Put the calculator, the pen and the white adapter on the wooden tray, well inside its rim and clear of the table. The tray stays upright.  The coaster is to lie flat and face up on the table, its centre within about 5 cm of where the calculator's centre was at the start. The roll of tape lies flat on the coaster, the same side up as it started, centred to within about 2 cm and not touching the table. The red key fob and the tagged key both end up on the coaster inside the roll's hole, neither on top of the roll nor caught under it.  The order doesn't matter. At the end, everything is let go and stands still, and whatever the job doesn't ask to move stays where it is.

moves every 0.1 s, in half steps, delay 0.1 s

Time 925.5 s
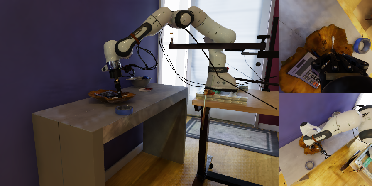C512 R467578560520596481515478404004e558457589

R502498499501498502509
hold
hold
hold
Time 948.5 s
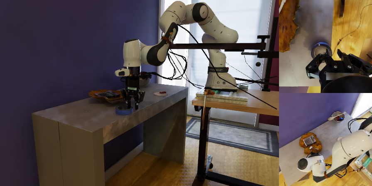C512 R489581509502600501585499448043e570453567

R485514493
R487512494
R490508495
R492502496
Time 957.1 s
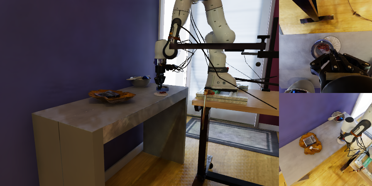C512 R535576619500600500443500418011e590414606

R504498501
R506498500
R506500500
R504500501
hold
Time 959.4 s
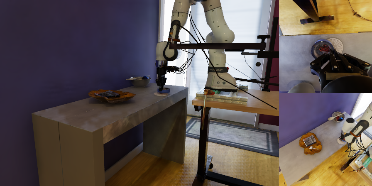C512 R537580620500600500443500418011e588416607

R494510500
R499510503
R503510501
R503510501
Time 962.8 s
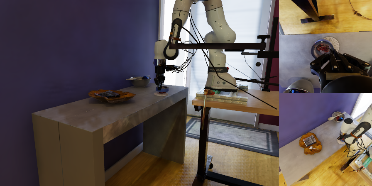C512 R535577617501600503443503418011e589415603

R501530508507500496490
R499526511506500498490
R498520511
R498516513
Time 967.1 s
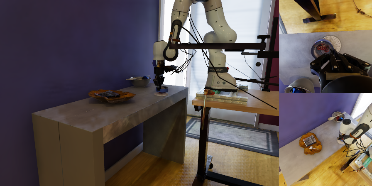C512 R534578618503600506443507418011e588416601

hold
R504500501
R504500501
R504500501
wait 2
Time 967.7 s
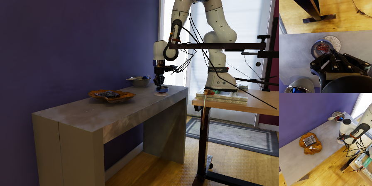C512 R534578618503600506443507418011e588416601

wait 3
R498506501
R498512501
R498516501
R498522501
R497526503
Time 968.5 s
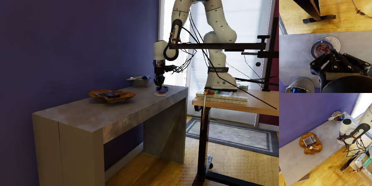C512 R535578618503600505443506418011e588416601

R495530504
R494528506
R492524507
R491522505
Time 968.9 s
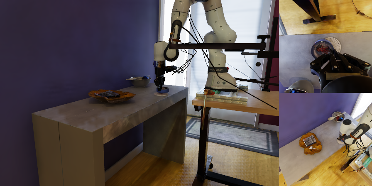C512 R535579618504600505443507418011e588417601

R489518504
R489518504
R489518504
R491516505
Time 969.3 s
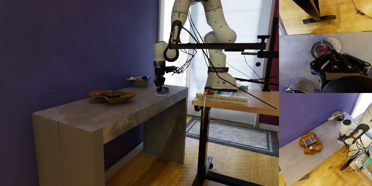C512 R535580618503600505443506418011e587417601

R491514505
R492508503
R494502500
hold
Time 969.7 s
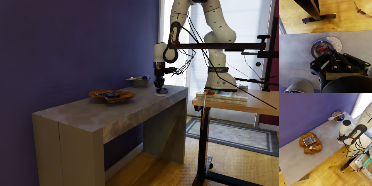C512 R534581619503600506443506418011e585418601

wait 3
R504500501
R508500504
R510500505
R513500506
R513500506498500501490
R513500508494500502490
R515500507491500503490
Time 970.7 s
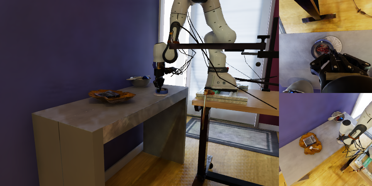C512 R534581619502600505443505418011e585418602

R515500507489500506490
R515500507493500504490
R515500507
R515500506
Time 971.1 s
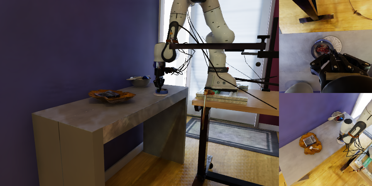C512 R534581619500600500443500418011e585418606

R515500506
R515500506
R515500506
R515500506
R515500506
R515498506
R515498506
R515496506
R515494506
R515494506
R515494506
R515496506
R515496506
R515498506
R515498506
R515498506
R515498506
R515498506
R515498506
R515498506
R515498506
R515498506
R515498506
R515498506500500500514
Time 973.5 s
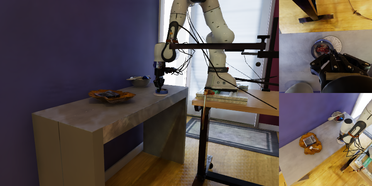C512 R534581619500600500443500418011e585418607

R515498506500500500506
R515498506500500500505
R512496504
R509494501
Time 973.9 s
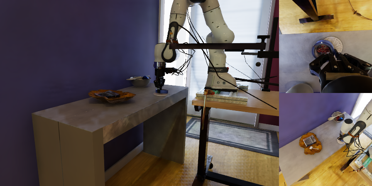C512 R535582620500600500443500418017e584418607

R504492499
R502492499
R499490498
R499490498
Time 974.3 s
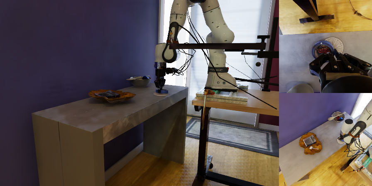C512 R535582620500600500443500418017e585418607

R499492498
R502494499
R500496500
R498498501
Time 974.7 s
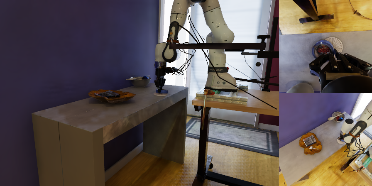C512 R535581620500600500443500418017e585418607

hold
hold
R500502500499500498483
R500502500499500498483
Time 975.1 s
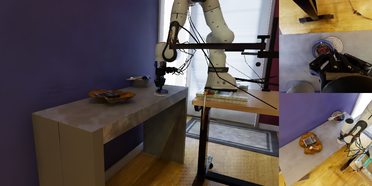C512 R535581620499600500443500418014e586417607

R500502500499500498486
R500502500499500498489
R500502500499500498489
R500502500499500498489
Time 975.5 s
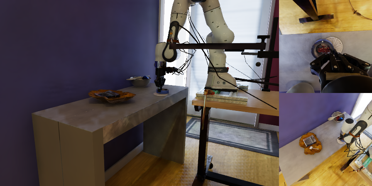C512 R535581620500600500443500418011e586417607

hold
hold
R496500501
R496500501
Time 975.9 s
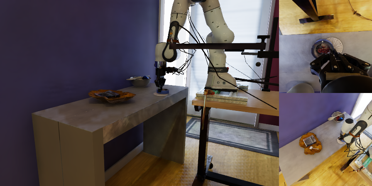C512 R536581620500600500443500418011e586417607

R496500501
hold
hold
hold
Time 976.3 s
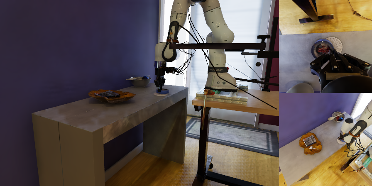C512 R535581620500600499443500418011e586417607

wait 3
R500502500500500500514
R500502500500500500509
R500502500500500500508
hold
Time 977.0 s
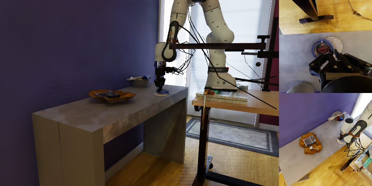C512 R535581620500600499443500418021e586418607

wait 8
R496502493
R492504488
R486504477
R483504470
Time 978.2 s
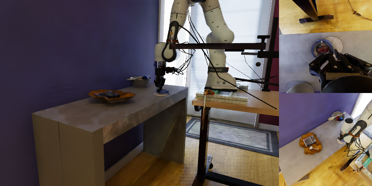C512 R534581619500600499443499418019e585418607

R481502462
R479502456
R478502455
R479502456
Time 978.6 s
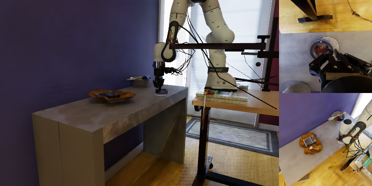C512 R532581614500600499444499417019e584418605

R481500462
R483500470
R486500477
R490498482
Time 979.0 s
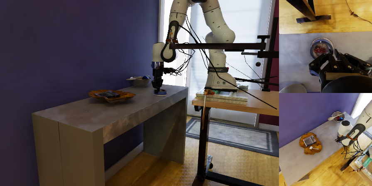C512 R529581609500600499444499417019e584419603

R496500493
R503500501
R508500512
R513500519
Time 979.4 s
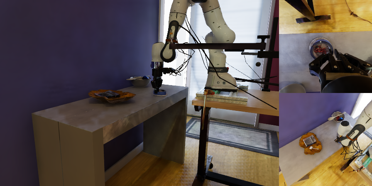C512 R529581609500600499444499417019e584419602

R516498522
R518498521
R516494516502500499509
R512492511502500499509
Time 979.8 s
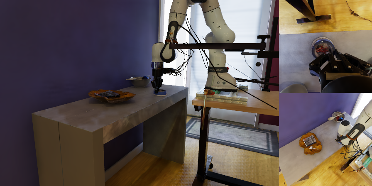C512 R530582612500600499442499418022e584419603

R511480507503498501508
R510468503
R511446502
R515428499
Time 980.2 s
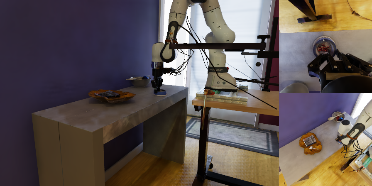C512 R529580614500600500444500417030e586418603

R524406502498502501522
R534392505498504501522
R537400504498504501527
R538416500496504501518
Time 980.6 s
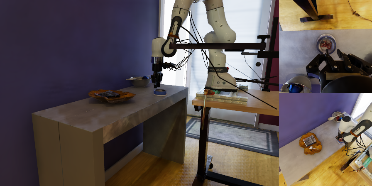C512 R530569617501600502445502417050e594413605

R533444491496504501509
R527468487496504501500
R522482484
R518490485
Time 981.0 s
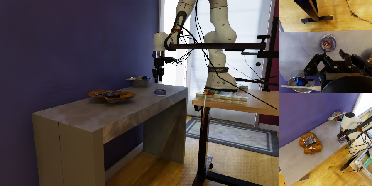C512 R532563618500600500444500417059e602408608

R514492487
R513490487
R509490489
R506490494
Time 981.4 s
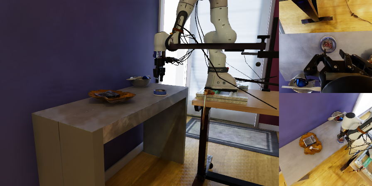C512 R533563616500600500444500417059e604408608

R503494497
R502496499
hold
hold
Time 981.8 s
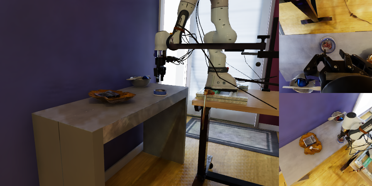C512 R534562616500600499443499418059e605407609

hold
hold
hold
hold
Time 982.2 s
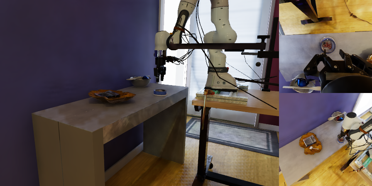C512 R534562616500600499443499418059e605407609

hold
hold
hold
hold
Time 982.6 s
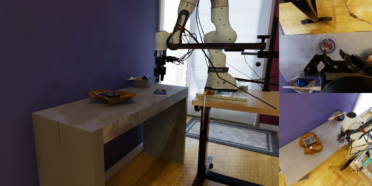C512 R534562616500600499443499418059e605407609

hold
hold
hold
hold
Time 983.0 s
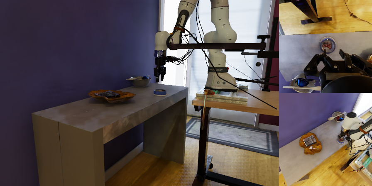C512 R534562616500600499443499418059e605407609

hold
hold
hold
hold
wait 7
done
